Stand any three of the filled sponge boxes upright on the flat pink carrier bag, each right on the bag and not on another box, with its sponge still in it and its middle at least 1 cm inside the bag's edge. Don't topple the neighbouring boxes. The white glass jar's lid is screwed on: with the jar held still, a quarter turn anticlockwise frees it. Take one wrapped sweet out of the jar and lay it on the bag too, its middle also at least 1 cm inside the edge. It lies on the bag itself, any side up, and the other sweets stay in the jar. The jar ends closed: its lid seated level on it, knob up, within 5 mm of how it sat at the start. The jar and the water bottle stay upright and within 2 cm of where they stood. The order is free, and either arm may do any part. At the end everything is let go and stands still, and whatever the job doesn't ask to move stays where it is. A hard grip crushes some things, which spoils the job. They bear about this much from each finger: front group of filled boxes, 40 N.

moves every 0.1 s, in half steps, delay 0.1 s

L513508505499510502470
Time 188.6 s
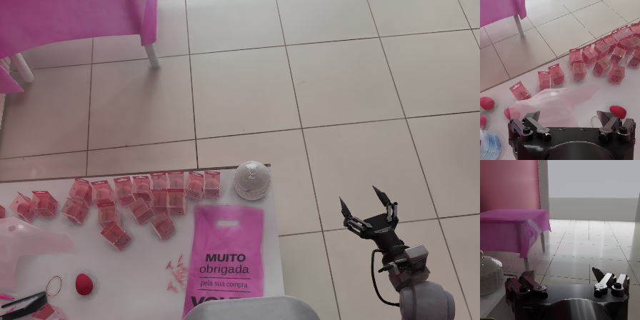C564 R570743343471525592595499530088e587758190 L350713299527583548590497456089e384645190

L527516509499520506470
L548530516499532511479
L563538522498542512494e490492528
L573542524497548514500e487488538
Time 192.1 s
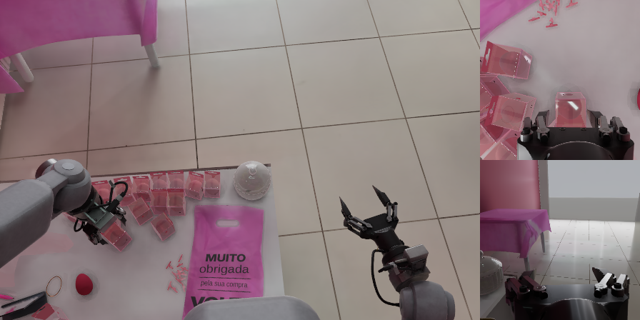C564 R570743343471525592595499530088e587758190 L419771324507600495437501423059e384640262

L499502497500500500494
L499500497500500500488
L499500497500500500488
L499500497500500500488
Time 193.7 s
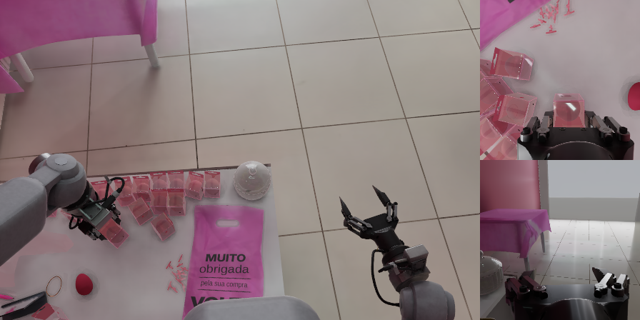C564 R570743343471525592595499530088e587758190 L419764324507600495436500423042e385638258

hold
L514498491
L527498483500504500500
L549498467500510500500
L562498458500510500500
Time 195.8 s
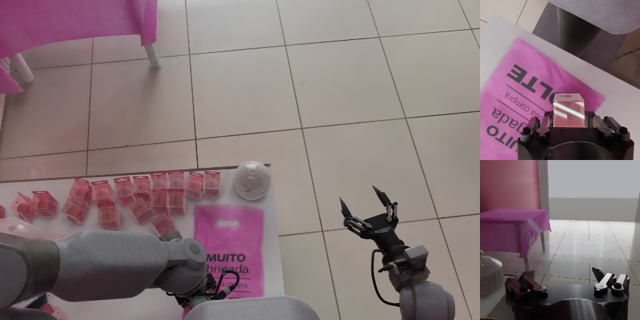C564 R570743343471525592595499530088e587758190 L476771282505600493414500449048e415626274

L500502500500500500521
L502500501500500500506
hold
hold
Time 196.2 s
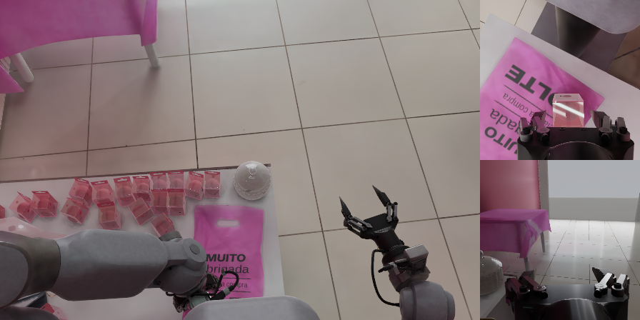C564 R570743343471525592595499530088e587758190 L476771283505600493414500449069e415626274

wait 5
L500482500
L500464500
L500438504503498499500
L499420506
L484424539506494501494
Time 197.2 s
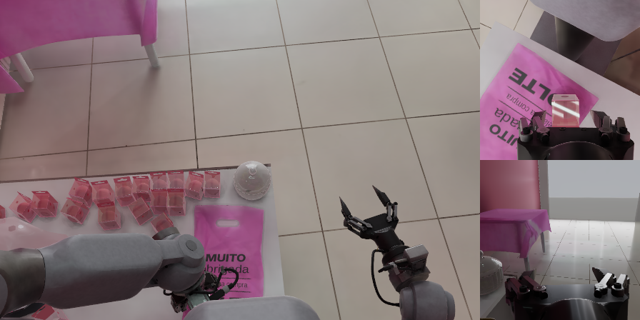C564 R570743343471525592595499530088e587758190 L475762281504600491414499449069e411624267

L469434569508490502494
L450468591507490504490
L443496601505490503493
L438510598504490502500
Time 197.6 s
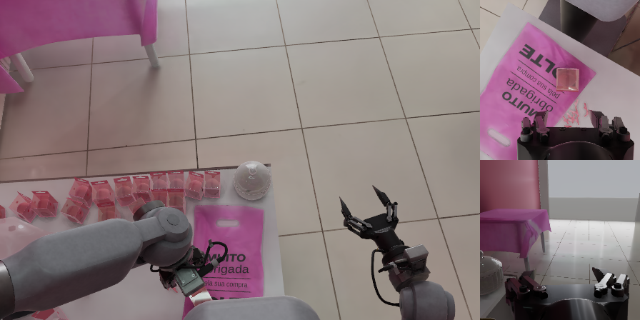C564 R570743343471525592595499530088e587758190 L468752296503600496416500445061e405623259

L437512600504490502500
L438512598501488503500
L439512597502490501500
L446510582504492502500
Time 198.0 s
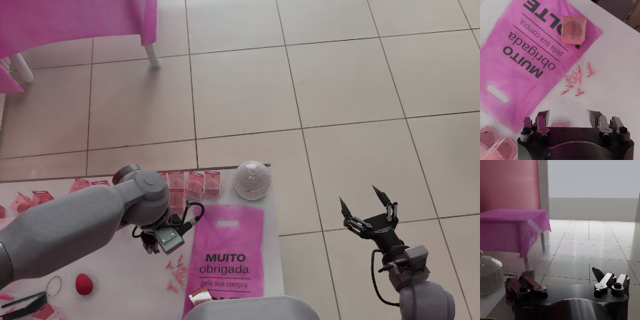C564 R570743343471525592595499530088e587758190 L456755316501600498419500441059e402627264

L453510568504492502500e507508522
L469506547501494503500e510502516
L476504533
L487502516
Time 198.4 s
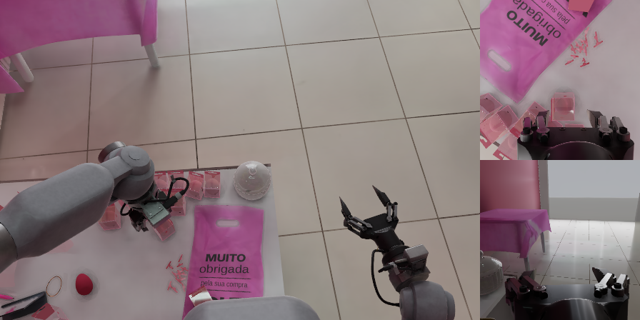C564 R570743343471525592595499530088e587758190 L449756328500600500422500437059e402629268

L491502504
L494502499
L496502498
L496502498
L496502498
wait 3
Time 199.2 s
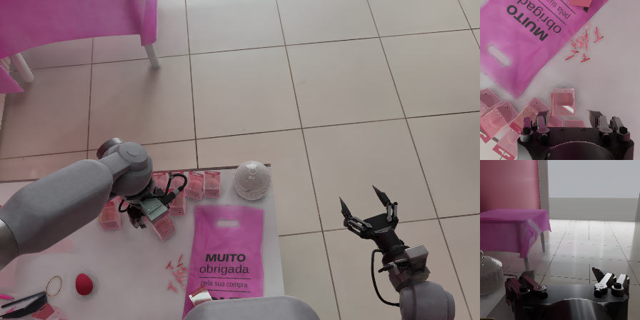C564 R570743343471525592595499530088e587758190 L447756329500600500422500437059e402630270

hold
L505514503
L512526506500504500500
L512538504
L509544505
L504548500
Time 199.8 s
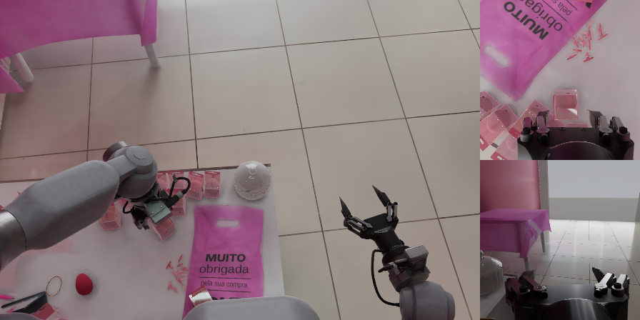C564 R570743343471525592595499530088e587758190 L449762330500600500421500438059e404632273

L502550496
L502540496
L501532498
L502518501501500498494
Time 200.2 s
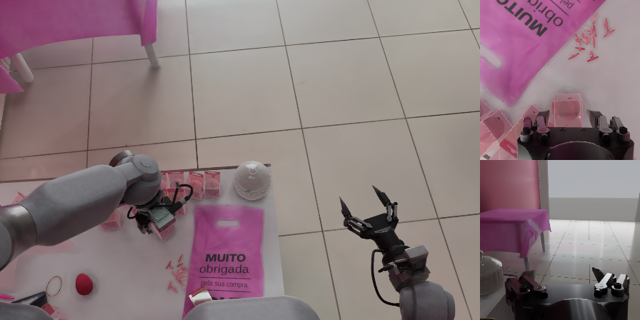C564 R570743343471525592595499530088e587758190 L449771330500600500421500438059e404635278

L502506501500500500494
L502500501500500500488
L502500501500500500488
L504498502501500498488
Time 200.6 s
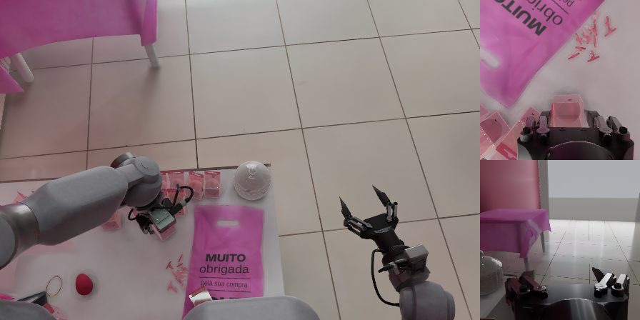C564 R570743343471525592595499530088e587758190 L449773330500600500421500438049e405636279

L504498502501500498488
L502498501500500500488
L502498501500500500488
L502500501500500500494
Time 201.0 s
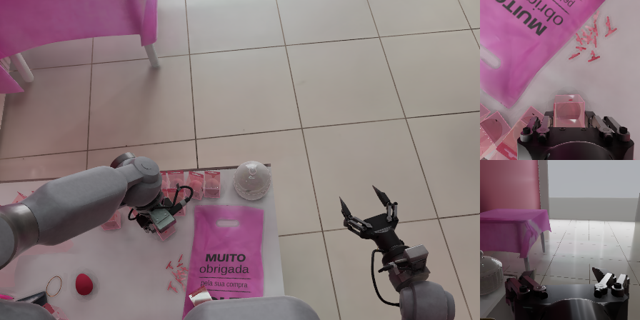C564 R570743343471525592595499530088e587758190 L449773330500600500421500438041e405636279

L501500503500500500494
L501480503500500500494
L500460500500500500504
L501454503
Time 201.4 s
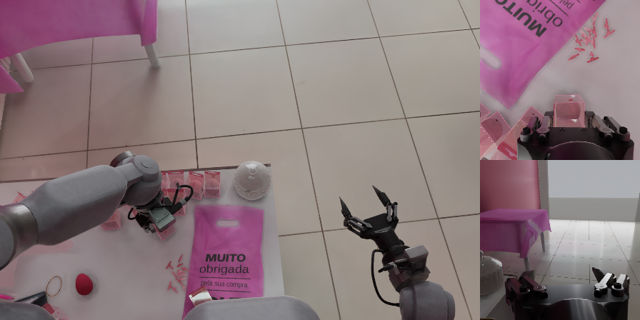C564 R570743343471525592595499530088e587758190 L449770330500600499421499438041e405635278

L501458503
L501476503
L500492504
hold
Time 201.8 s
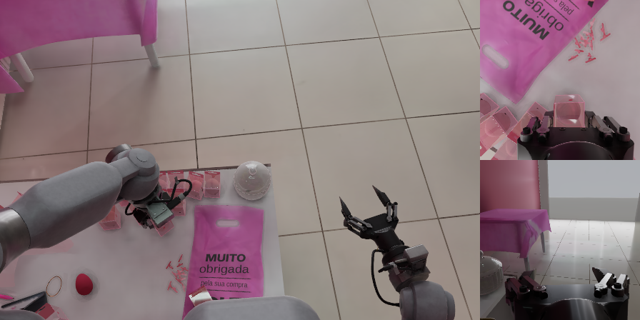C564 R570743343471525592595499530088e587758190 L449764330500600500421500438041e404632274

hold
L510500489500502500500
L519500481500506500500
L536500465500512500500
L547498457500514500500
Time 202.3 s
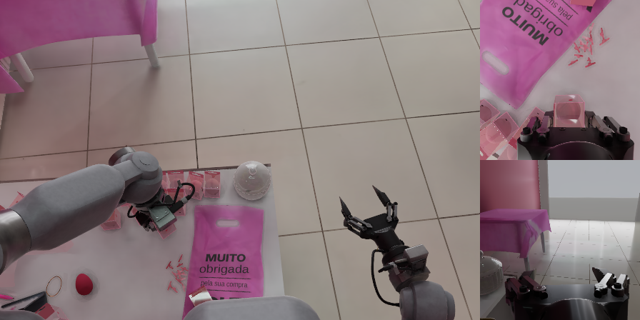C564 R570743343471525592595499530088e587758190 L452764327500600500420500440041e405632274

L561498444500518500500
L569500437500522500500
L573500430500522500500
L572502431500522500500
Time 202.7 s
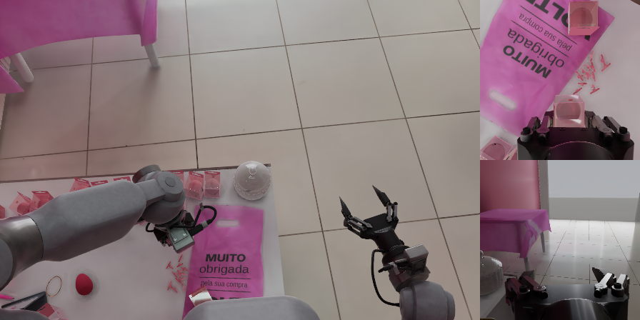C564 R570743343471525592595499530088e587758190 L466763315500600500412500452041e411629274

L561512439500522500500
L552522448500520500500
L531532466500518500500
L515536481500516500500
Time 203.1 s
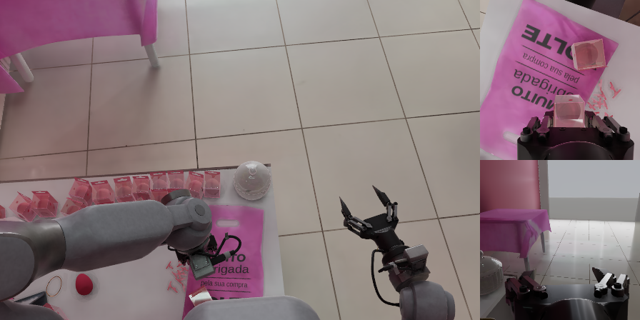C564 R570743343471525592595499530088e587758190 L476766306501600501407501464041e416627276

L503530490499508502500e494528533
L501524494e486530531
L505514496498500499530
L501506498498500499530
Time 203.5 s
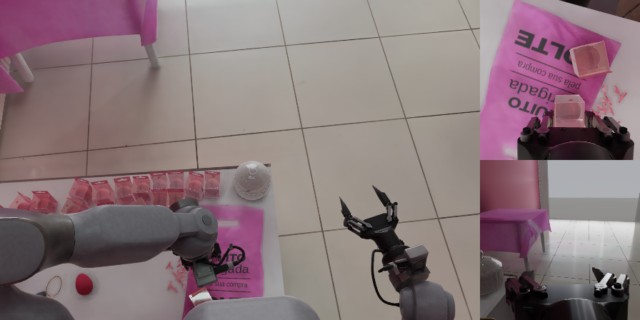C564 R570743343471525592595499530088e587758190 L477772304500600500405500469044e417631282

L500500500500500500522
L500500500500500500506
hold
hold
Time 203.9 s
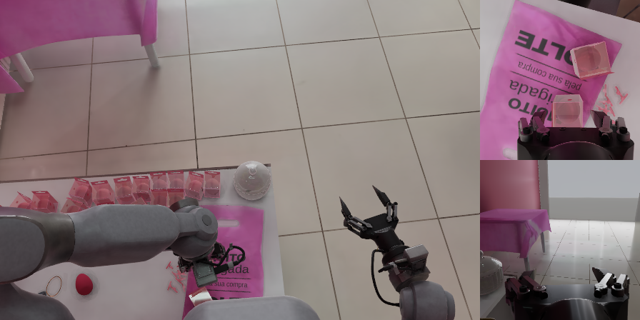C564 R570743343471525592595499530088e587758190 L477772304500600500405500469070e416632282

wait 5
L500482500
L500466500
L503440504503494499500
L502424505503490499500
L503426524503472499500e479482458
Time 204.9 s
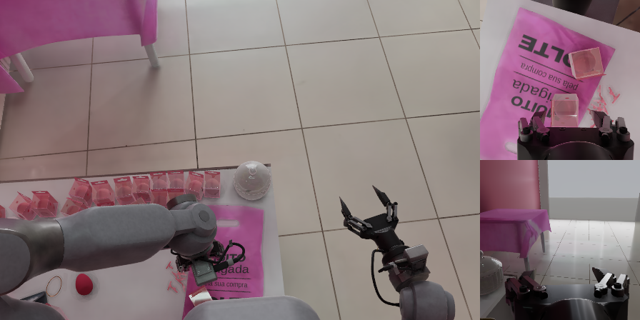C564 R570743343471525592595499530088e587758190 L477763303499600499406499466070e414629277

L504436540503454499500
L506462566503448499494
L507482587503448499494
L503502598500448500490
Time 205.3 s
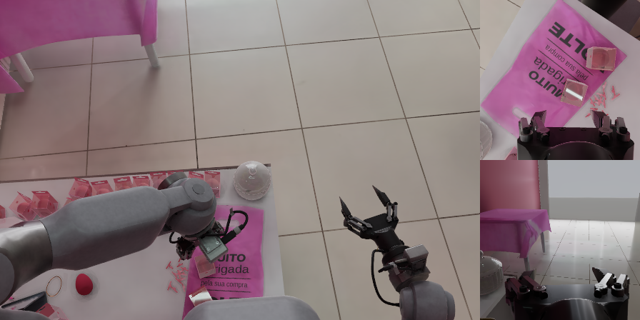C564 R570743343471525592595499530088e587758190 L478753314500600500425500434065e414627274

L500508604500448500493
L499512606500446500500
L501510606500446500500
L502510605500448500500e523538555
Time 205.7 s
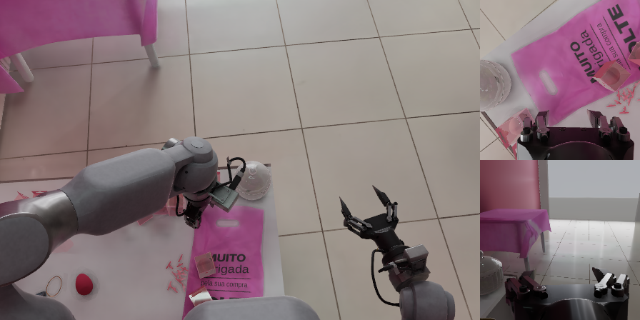C564 R570743343471525592595499530088e587758190 L478754332500600500451500413059e420631282

L502510605502448501500e526540554
L505510590501456498500
L502508578500462500500
L498506555500472500500
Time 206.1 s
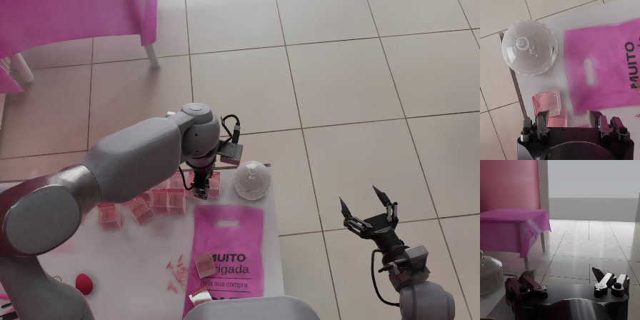C564 R570743343471525592595499530088e587758190 L479756353500600500487500401059e425638292

L500504538502482501500
L499502520502492501500
L500502509
L498502504
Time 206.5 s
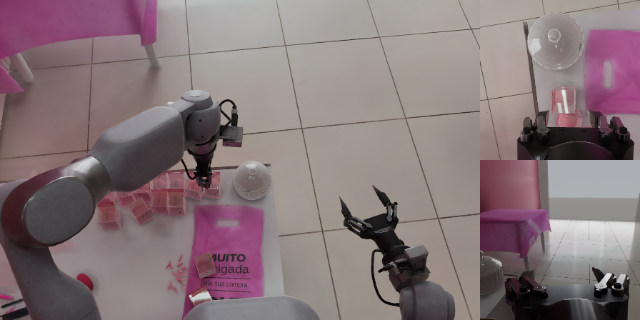C564 R570743343471525592595499530088e587758190 L479756357500600500494500400059e427640295

hold
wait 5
L509518505500502500500
L518536509500504500500
L512554504
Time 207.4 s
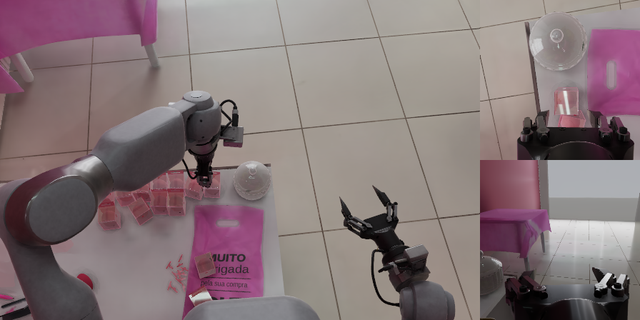C564 R570743343471525592595499530088e587758190 L480759359500600501494501400059e428642296

L504560500
L499556497
L500550496
L500528496
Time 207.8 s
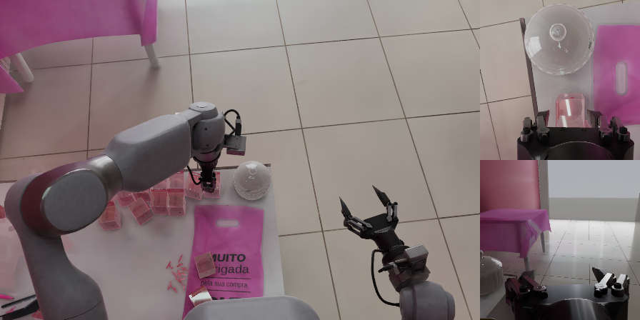C564 R570743343471525592595499530088e587758190 L481770360500600501493501400059e429647301

L500508496498500499494
L500498500500500500494
L500498500500500500488e507496499
L500500500500500500488
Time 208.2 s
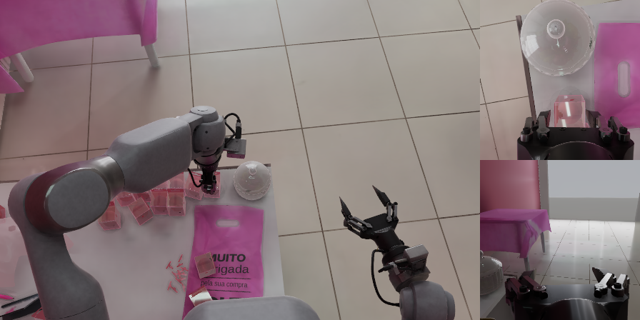C564 R570743343471525592595499530088e587758190 L481772359500600500492500400053e429649302

L500498500500500500488
L500498500500500500488
L500500500500500500488
L500500500500500500488
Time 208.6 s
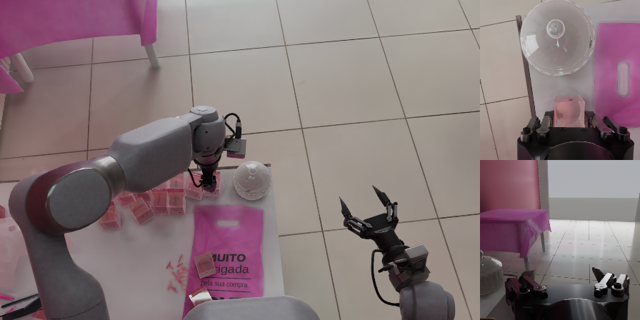C564 R570743343471525592595499530088e587758190 L481772359500600500492500400041e430648301

L500500500500500500494
L500500500500500500494
L500480500500500500494
L500462500500500500504
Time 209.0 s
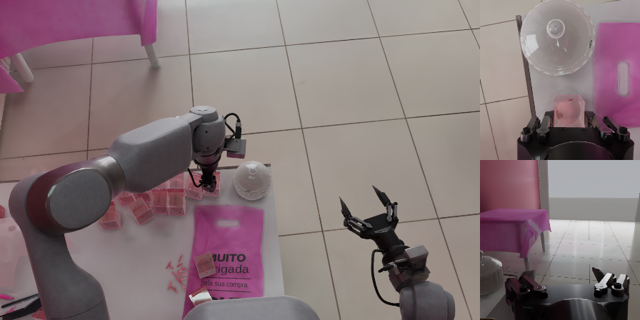C564 R570743343471525592595499530088e587758190 L481772359500600500492500400041e430648301

L502454501
L502458501
L504474502
L504490502
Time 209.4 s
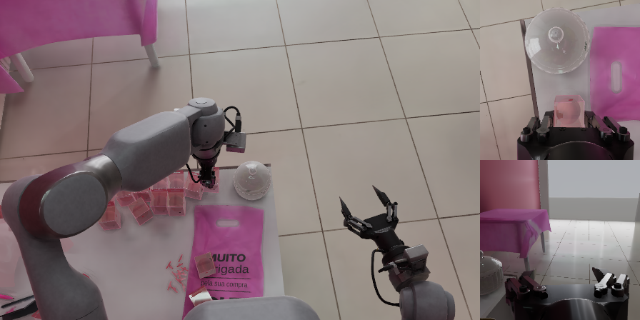C564 R570743343471525592595499530088e587758190 L480764359500600500493500400041e430644298

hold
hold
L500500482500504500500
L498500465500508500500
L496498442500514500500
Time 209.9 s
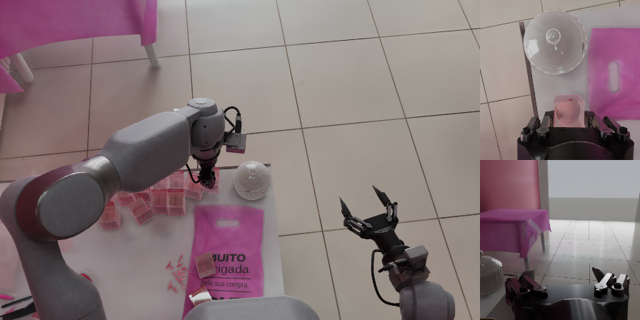C564 R570743343471525592595499530088e587758190 L480764356500600500490500400041e428642296

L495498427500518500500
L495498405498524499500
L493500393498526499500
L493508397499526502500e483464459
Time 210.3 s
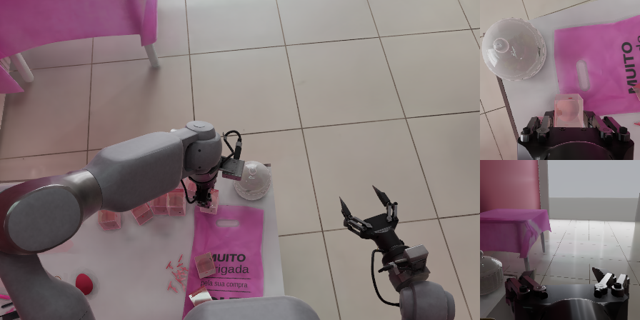C564 R570743343471525592595499530088e587758190 L479763342500600501477501403040e424638291

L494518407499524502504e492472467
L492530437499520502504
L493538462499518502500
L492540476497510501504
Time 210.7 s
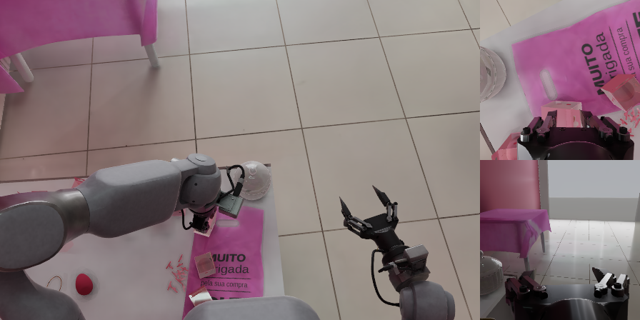C564 R570743343471525592595499530088e587758190 L479766329501600503461503408034e421633286

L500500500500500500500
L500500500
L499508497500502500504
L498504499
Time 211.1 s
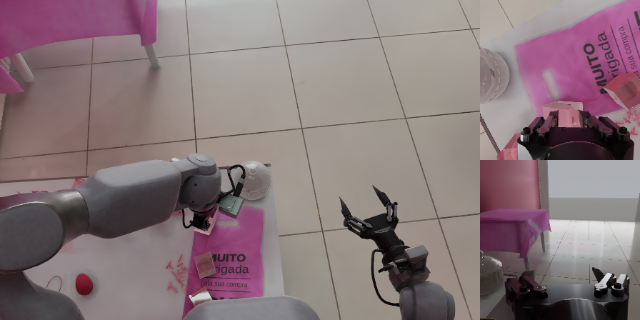C564 R570743343471525592595499530088e587758190 L480765330501600504461504408029e421633286

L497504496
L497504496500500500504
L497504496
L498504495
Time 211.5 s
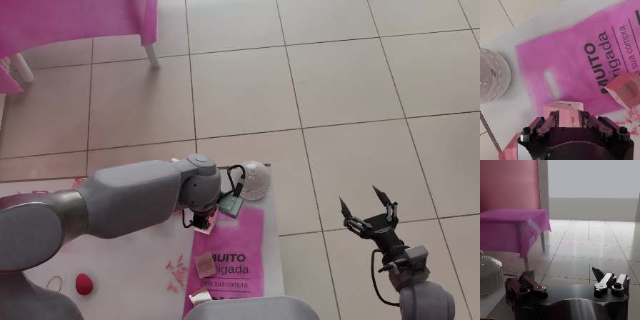C564 R570743343471525592595499530088e587758190 L480765330501600504461505408027e421633286

L498504495
L498504495
L499502497497500501514
L500498500497500501506
hold
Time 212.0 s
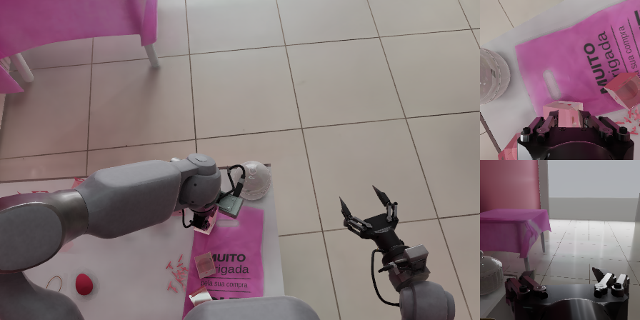C564 R570743343471525592595499530088e587758190 L480765330501600504461504408032e421633286

L501498507
L501496507
L502494510
L501496507
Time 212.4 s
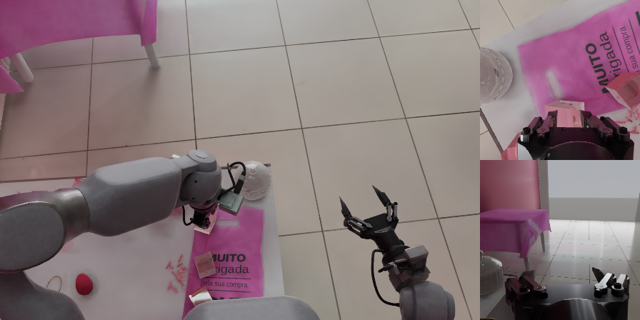C564 R570743343471525592595499530088e587758190 L480764331501600503461503408033e421633286

L502496510
L502496510
L502496510
L501498507
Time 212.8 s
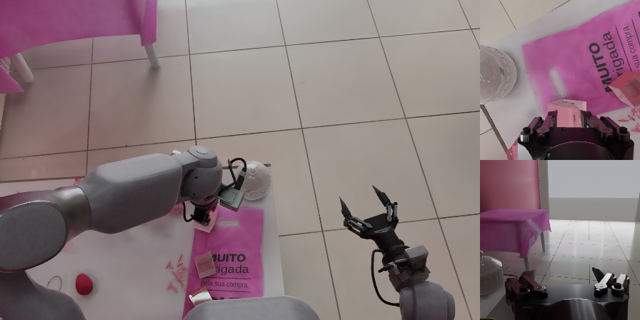C564 R570743343471525592595499530088e587758190 L481762333501600503461504408033e422633286

L503500508
L502500510e494510508
L502498510e494510508
L503498506
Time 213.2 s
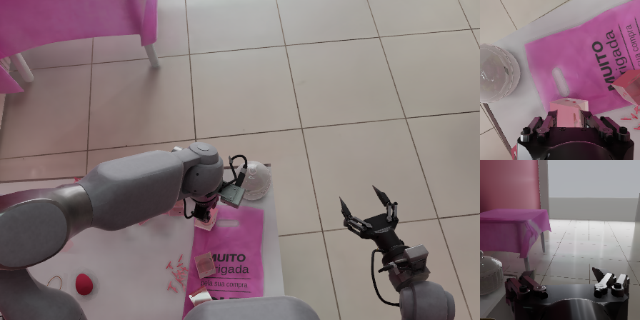C564 R570743343471525592595499530088e587758190 L481762335501600503461503408033e422634287

L503498508
L502500510
L503502511
L503502506
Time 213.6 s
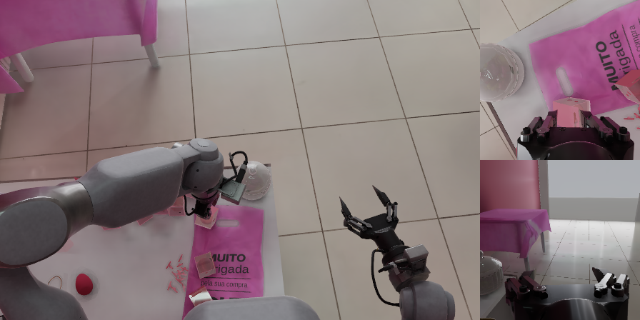C564 R570743343471525592595499530088e587758190 L481762337501600503461504408033e422634288

L501502507
L501504507
L502504510e494512511
L500506509e494514512
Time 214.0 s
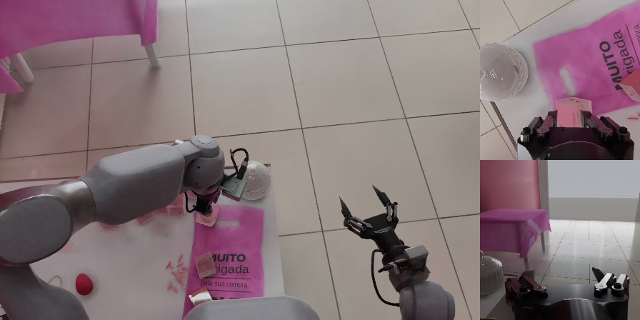C564 R570743343471525592595499530088e587758190 L482762338501600504461504408033e422635288

L498508508
L498510508
L496508503
L495508502
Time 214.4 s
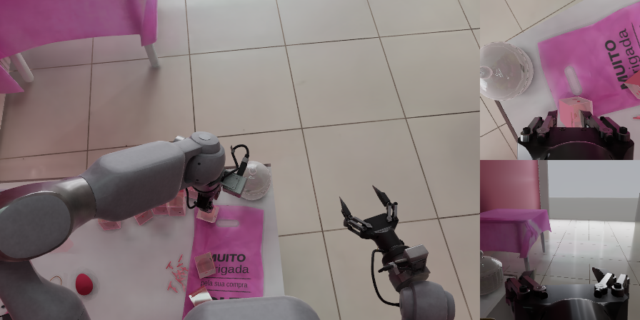C564 R570743343471525592595499530088e587758190 L482762340502600504461504408033e422637290

L494510503
L495510506
L493508501
L497502501e493508505
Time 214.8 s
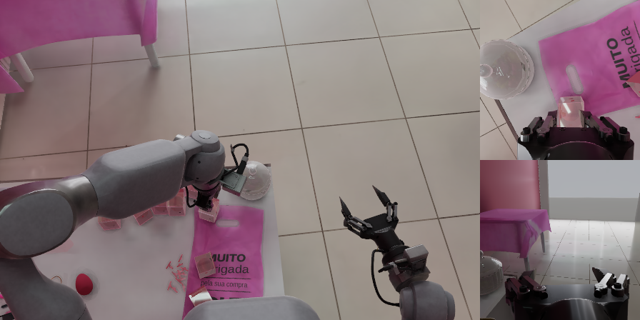C564 R570743343471525592595499530088e587758190 L482763341501600503461504408033e422638291

L498502499e491508504
hold
hold
hold
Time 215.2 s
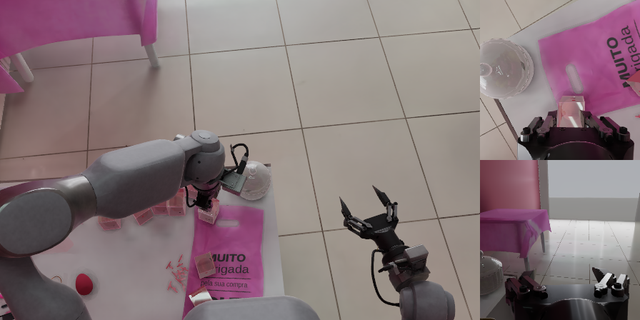C564 R570743343471525592595499530088e587758190 L482763341501600503461504408033e421638291

hold
L498500499500500500526
L500500500500500500526
L500500500500500500518
L500500500500500500505
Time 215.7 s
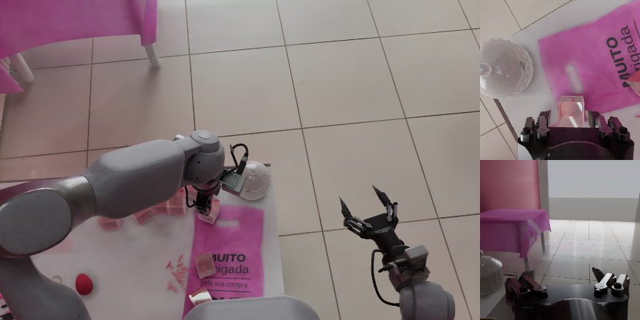C564 R570743343471525592595499530088e587758190 L481763341501600503461504408056e421638291

hold
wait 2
L491508495497498501500
L481516493492496503500
L481530493495496502500
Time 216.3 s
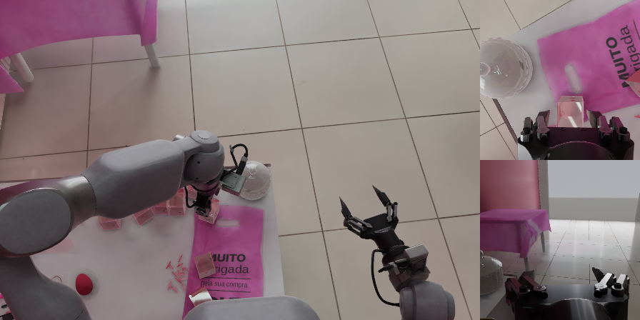C564 R570743343471525592595499530088e587758190 L480765340500600501462501408058e421639292

L489538499
L493526496497500501500
L495522497
L499524502
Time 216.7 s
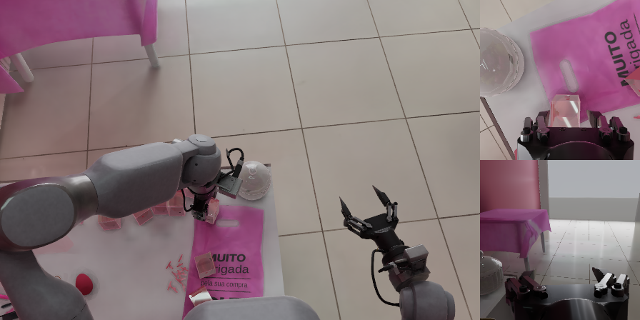C564 R570743343471525592595499530088e587758190 L479770340500600500462500407058e421642294

L497522501
L497510501500500500494
L498504504500500500494
L499502502500500500488
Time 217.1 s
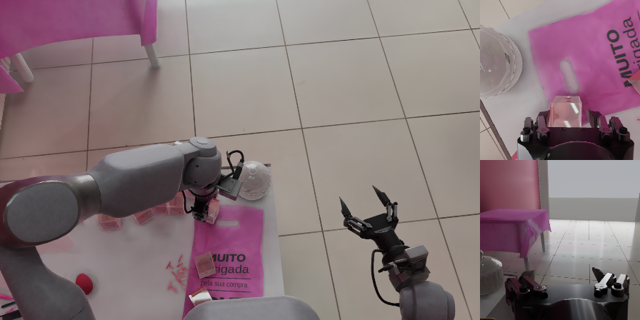C564 R570743343471525592595499530088e587758190 L479772340500600499462500407054e421643295

L497502501502500501488
L497502501502500501488
L497500501500500500488
L499500502500500500488
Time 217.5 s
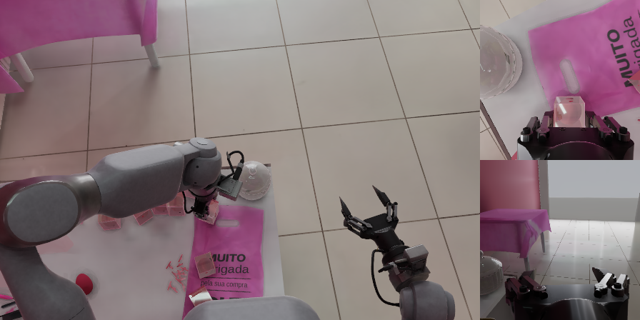C564 R570743343471525592595499530088e587758190 L479773340500600500462500407042e421643295

L499500502500500500488
L500500500500500500494
L500500500500500500494
L500490500500500500494
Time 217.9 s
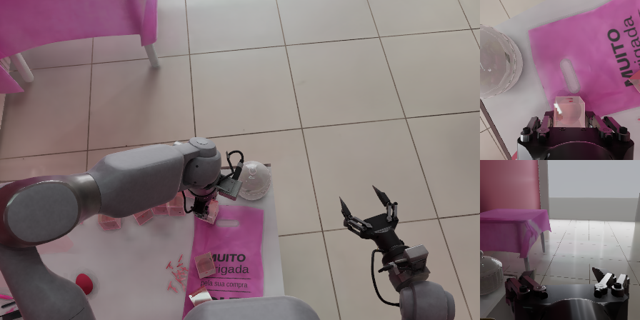C564 R570743343471525592595499530088e587758190 L479773340500600500462500407041e421643295

L500480500500500500504
L500476500
L502476501
L504486500
